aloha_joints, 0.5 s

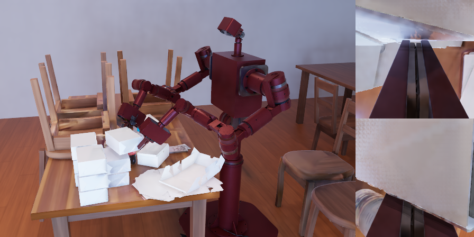R joints 159 -103 -108 -48 19 75 -82, 635 -18 203, 56 35 -75, 75 17 64, 0. L joints 20 76 -11 -91 -32 74 5, 590 163 197, 67 -18 -72, -74 -19 -64, 0. Camera 949 1677 903, -32 -88 -34, -94 34 0
[0.353, 1.330, -0.184, -1.589, -0.559, 1.289, 0.090, 0.00, 2.778, -1.803, -1.877, -0.835, 0.324, 1.311, -1.438, 0.00]

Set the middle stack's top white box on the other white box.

[0.361, 1.259, -0.207, -1.657, -0.594, 1.257, 0.153, 0.00, 2.749, -1.839, -1.902, -0.911, 0.253, 1.356, -1.333, 0.00]
